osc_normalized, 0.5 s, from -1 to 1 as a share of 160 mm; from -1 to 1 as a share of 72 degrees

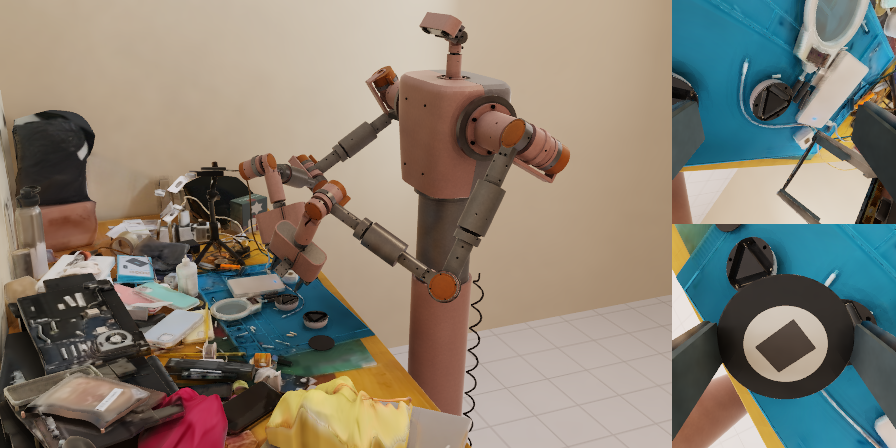R 455 -5 126, -7 49 -87, 78 -52 -35, 65. L 505 99 144, 8 -59 -80, 55 -64 53, 77. Camera 947 1674 881, -32 -88 -34, -94 34 0

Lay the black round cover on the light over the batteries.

[0.089, -0.031, -0.215, -0.354, -0.047, -0.001, -0.56, 0.020, -0.016, -0.028, 0.015, 0.004, -0.001, -0.94]
